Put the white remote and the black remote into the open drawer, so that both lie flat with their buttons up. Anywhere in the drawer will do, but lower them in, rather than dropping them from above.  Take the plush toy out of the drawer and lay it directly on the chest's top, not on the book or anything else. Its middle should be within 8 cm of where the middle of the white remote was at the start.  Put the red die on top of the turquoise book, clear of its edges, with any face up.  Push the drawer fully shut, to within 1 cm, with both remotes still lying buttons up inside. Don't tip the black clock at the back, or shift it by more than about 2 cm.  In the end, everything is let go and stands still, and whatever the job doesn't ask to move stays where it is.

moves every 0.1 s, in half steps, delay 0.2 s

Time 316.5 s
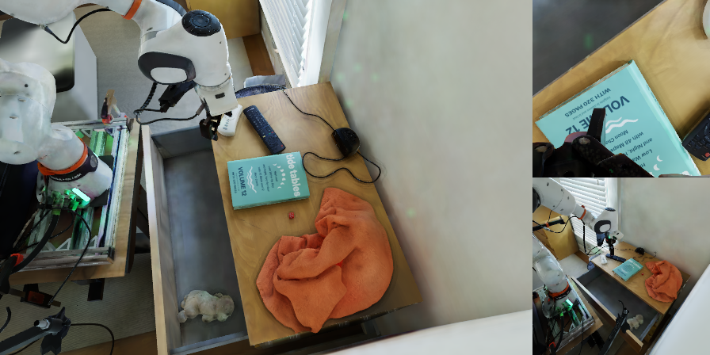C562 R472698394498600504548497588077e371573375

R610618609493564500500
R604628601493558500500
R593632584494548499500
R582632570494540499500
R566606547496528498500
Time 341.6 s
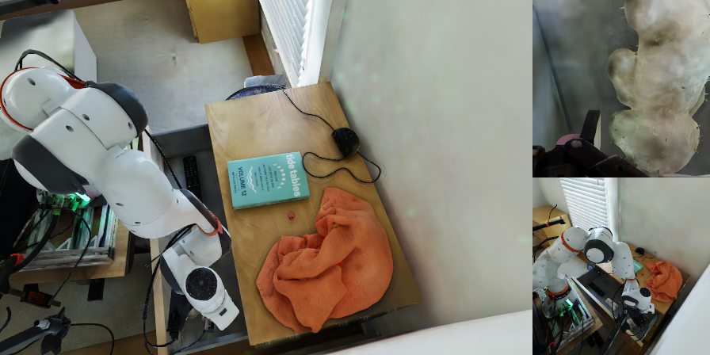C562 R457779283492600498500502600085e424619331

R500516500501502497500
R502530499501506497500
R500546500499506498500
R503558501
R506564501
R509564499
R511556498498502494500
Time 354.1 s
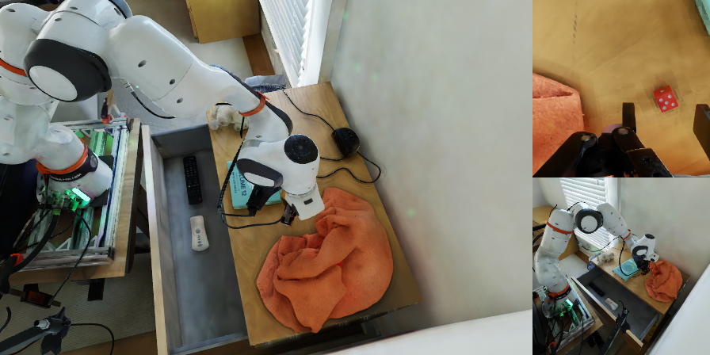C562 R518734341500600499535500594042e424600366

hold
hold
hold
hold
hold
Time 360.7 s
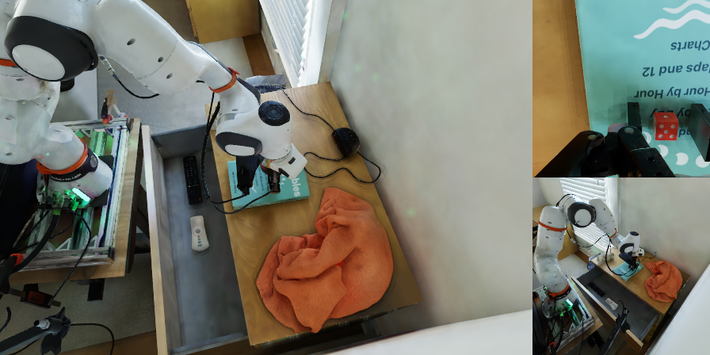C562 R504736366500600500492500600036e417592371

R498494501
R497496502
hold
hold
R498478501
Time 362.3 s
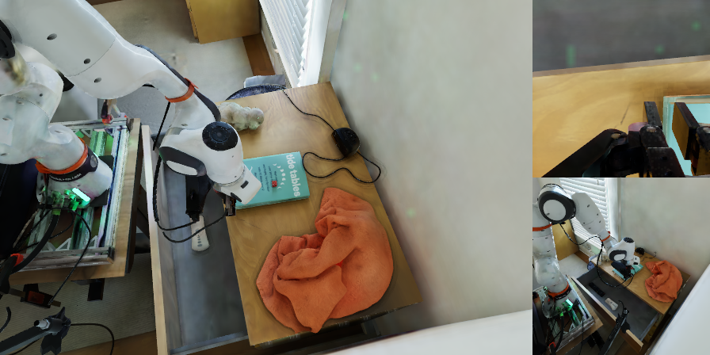C562 R467730342496600499488500599007e396579366

R348514400496488498494
R348514400496488498500
R348516400496488498500
R351516401496490498500
R352518400496490498500
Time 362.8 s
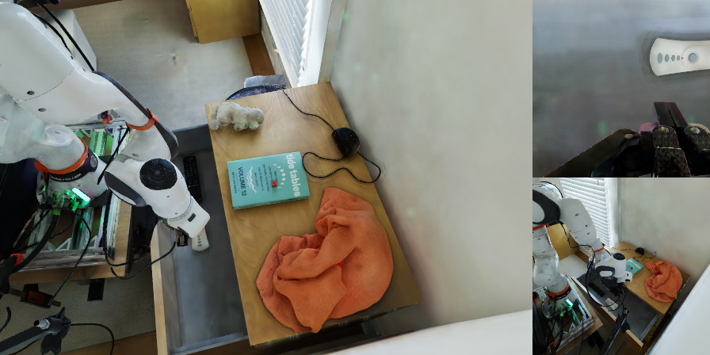C562 R436735323494600498484501599000e386576360

R356522397496490498500
R385548412496490498500
R412576427496490498500
R452604450496494501500
R484626470497494502500
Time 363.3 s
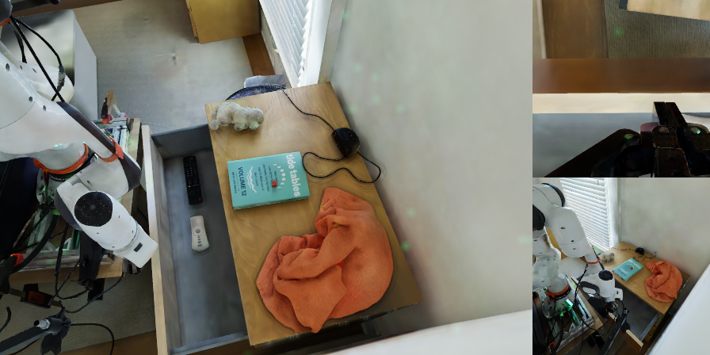C562 R409740308495600497480502598000e384578351

R534620486501496497500
R573608494500496490500
R613578499501498480500
R639550505501502473500
R654530509503504469500
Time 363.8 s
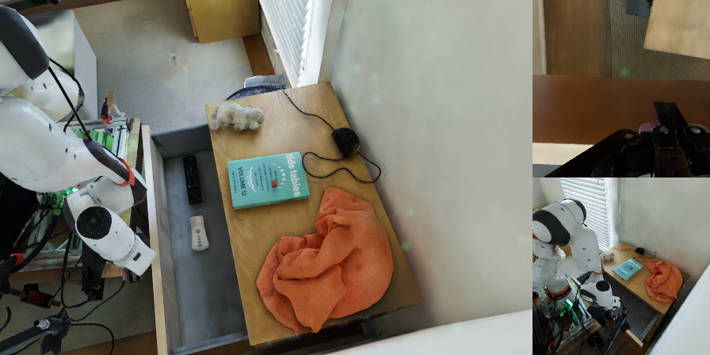C562 R411756308498600496476503597000e395587337

R679518514503502464500
R692512520503502462500
R697512519502500460500
R697510519502502460500
R694510519502502460500
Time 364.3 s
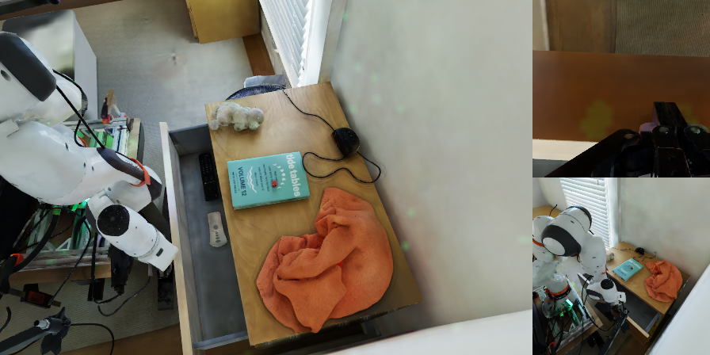C562 R432758313513599497477506597000e398594329

R687510519503502464500
R683508516504502466500
R662508511503504472500
R645508508501504477500
R625508507502504484500
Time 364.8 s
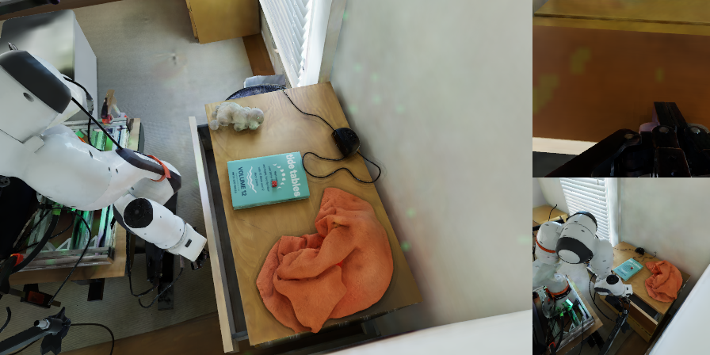C562 R458758318529596498477509597000e403600326

R611508507502504489500
R586506502503504491500
R564508498503506493500
R546508493503506493500
R537508494504506495500
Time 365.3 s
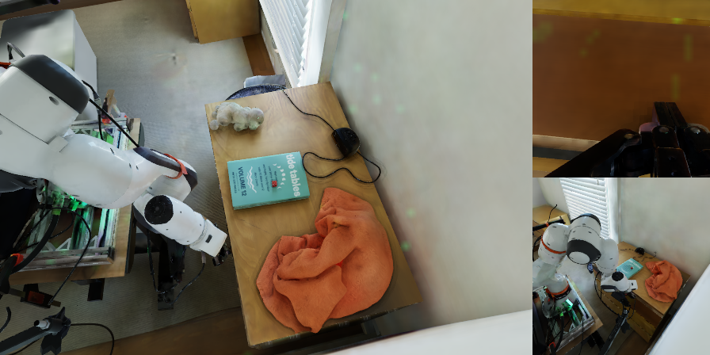C562 R471758320534594498477510597000e408603327

R537508494504506495500
R537508494504504495500
R537508494502504496500
R535504495
R537502497
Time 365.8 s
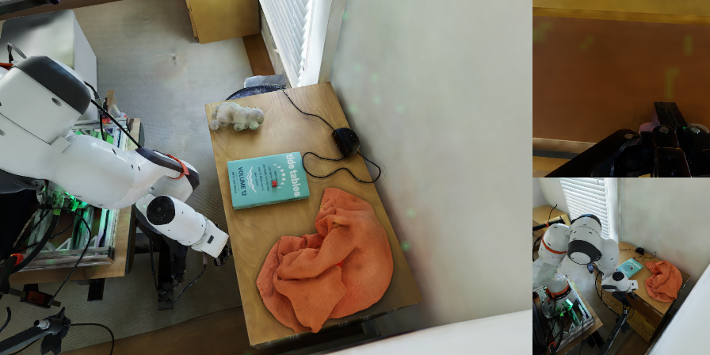C562 R471759320534594498479510597000e409604327

R536500500
R536500500
R536500500
R536498500
R536498500
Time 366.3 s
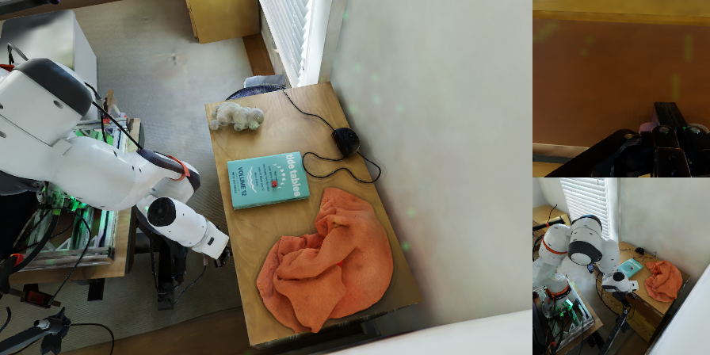C562 R471760319533594498480509598000e409604326

R543498502
R551498504
R557498505
R561498507501498494500
R561496507500498493500
R561496507500498493500
R561496507500498493500
R561496507500498493500
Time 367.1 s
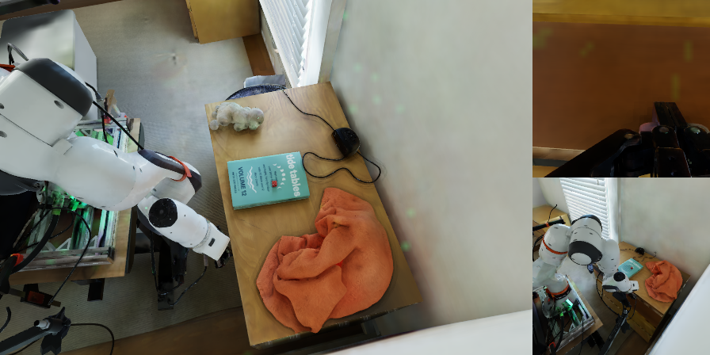C562 R471760319532595498480508598000e409604327

R561496507500498493500
R561494507499498491500
R561494507499498491500
R561494507499498491500
R543490507499498496500
R525486505499498498500
R485476503499498506540
R445464501500498514540
R406436515501498526540
R370410530502498535540
R353386544500500539540
R351372555499500542540
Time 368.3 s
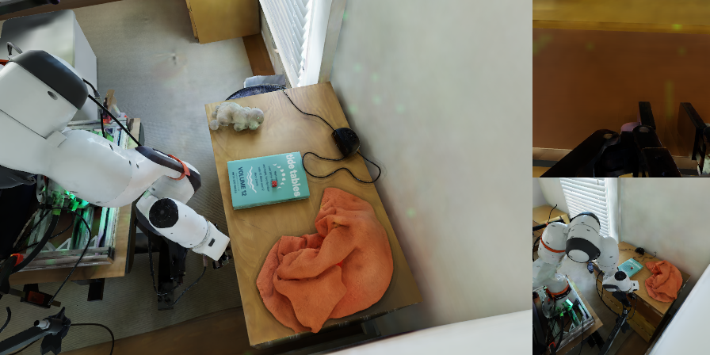C562 R466757320526597501478505597030e405598332

R364376556497502538540
R377388554495502532538
R398412542497504524529
R412436531498502518520
R428460515499502513511
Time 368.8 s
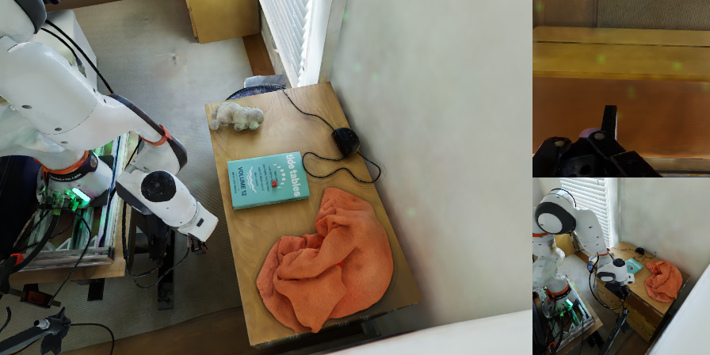C562 R450739329506600501477500597074e394581352

R441478506498502508500
R451490502497502507500
R456494503497502507500
R461496503499500506500
R462494501
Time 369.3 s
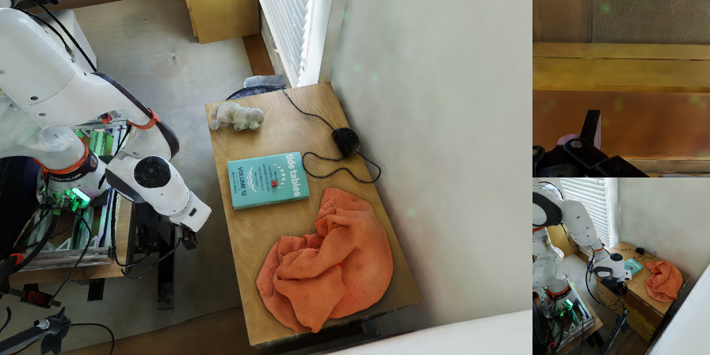C562 R446735330503600500478500598085e387576359

R468492502
R477492501
R488494501
R496496501
hold
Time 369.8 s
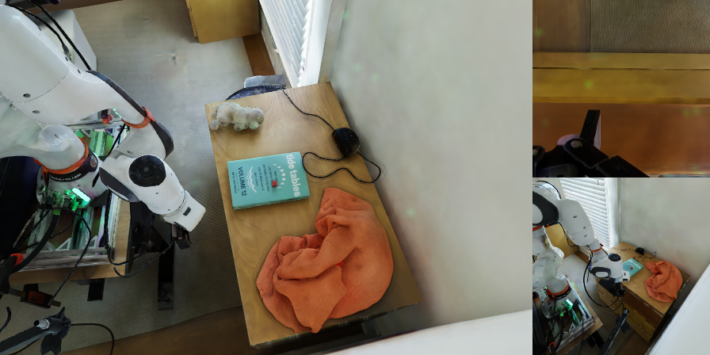C562 R441734331500600500478500598085e385575360

hold
R504504499
R503504498
R503504498
R503504498
R504504499
R504504499
R504504499
R504504499
R504504499
R504504499
R504504499
R502502499
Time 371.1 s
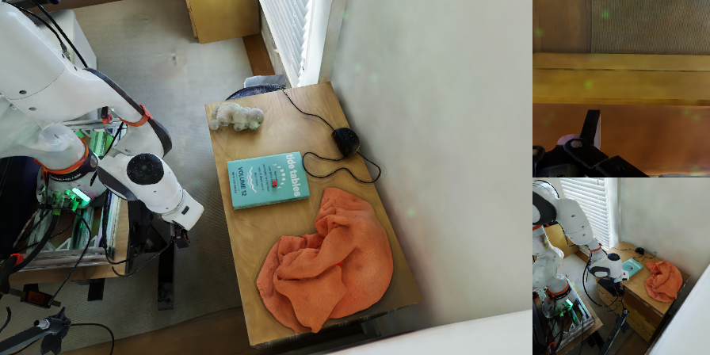C562 R441734331500600500478500597085e384575361

hold
hold
hold
hold
hold
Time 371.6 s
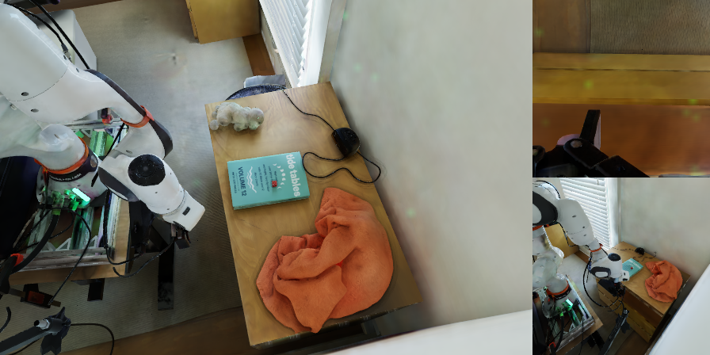C562 R441734331500600500478500597085e385575361

hold
hold
hold
hold
hold
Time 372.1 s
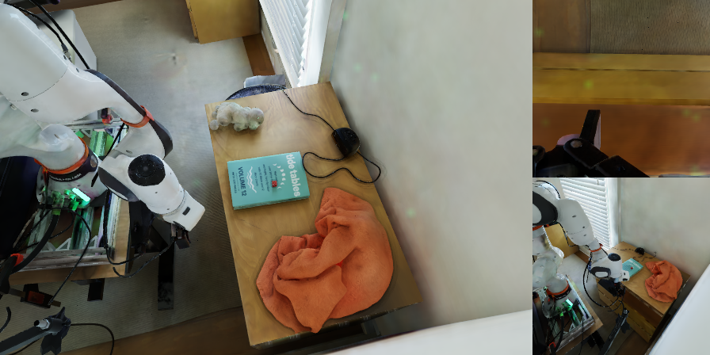C562 R441734331500600500478500597085e385575361

hold
hold
hold
hold
hold
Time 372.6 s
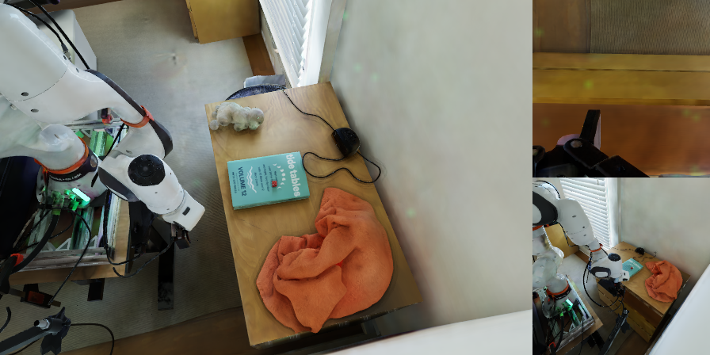C562 R441734331500600500477500597085e385575361

done
